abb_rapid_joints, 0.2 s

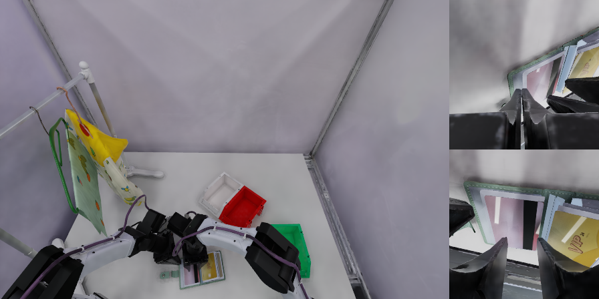R joints 59 118 85 -51 -5 48, 158 49 34, -4 14 -99, 19 -97 -15, 31. L joints -25 85 33 -19 26 -39, 179 112 26, 8 -54 -84, 13 -83 54, 0. Camera -59 -36 893, 68 -3 -73, -1 -100 3
T_ROB_R: MoveAbsJ [59.2,118.5,84.9,-50.6,-5.5,48.4], vmax, fine, tool0;
T_ROB_R: g_MoveTo 30.9;
T_ROB_L: MoveAbsJ [-25.4,84.9,33.5,-18.8,26.4,-38.9], vmax, fine, tool0;
T_ROB_L: g_MoveTo 0.0;

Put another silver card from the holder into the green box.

T_ROB_R: MoveAbsJ [59.3,118.9,84.1,-49.8,-5.2,48.5], vmax, fine, tool0;
T_ROB_R: g_MoveTo 31.4;
T_ROB_L: MoveAbsJ [-26.2,86.9,32.6,-16.5,25.2,-39.4], vmax, fine, tool0;
